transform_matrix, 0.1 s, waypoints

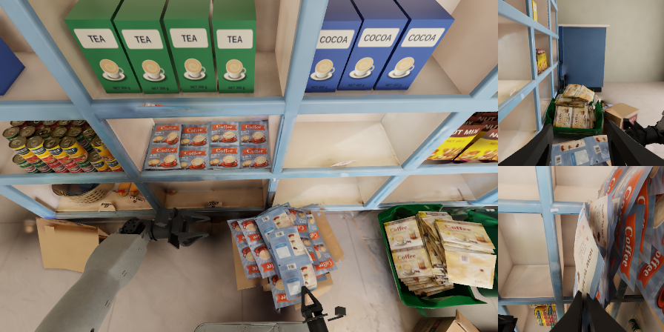R 272 -150 -105, 97 22 -5, -4 -3 -100, 4. L 407 169 153, 0 -98 18, -100 0 1, 45. Base. Camera 159 58 833, 56 -2 -83, -1 -100 2
right matrix: 0.221 -0.044 0.974 0.272 -0.975 -0.031 0.219 -0.150 0.020 -0.999 -0.050 -0.105; gripper: 0.004
left matrix: 0.008 -1.000 -0.002 0.407 0.176 0.004 -0.984 0.169 0.984 0.007 0.176 0.153; gripper: 0.045
base: 0.000 0.000 0.000

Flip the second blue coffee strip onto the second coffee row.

right matrix: 0.205 -0.047 0.978 0.270 -0.979 -0.021 0.205 -0.148 0.010 -0.999 -0.050 -0.097; gripper: 0.000
left matrix: 0.002 -1.000 0.003 0.407 0.172 -0.002 -0.985 0.170 0.985 0.003 0.172 0.153; gripper: 0.046
